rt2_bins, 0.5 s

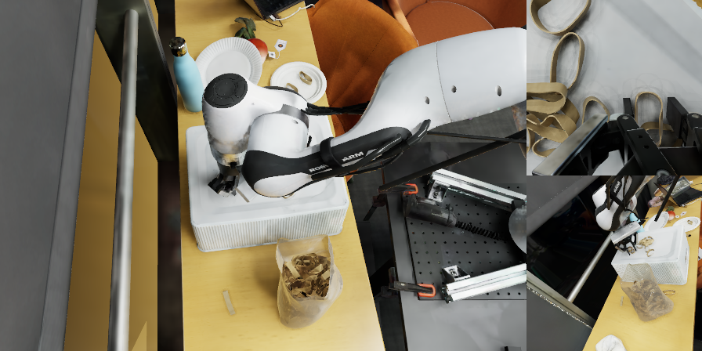R 728 -46 164, 0 0 -100, 65 76 -1, 38. Camera 656 355 1009, 2 -45 -89, -100 -4 0

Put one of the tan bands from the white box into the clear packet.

0 128 128 128 128 128 128 146
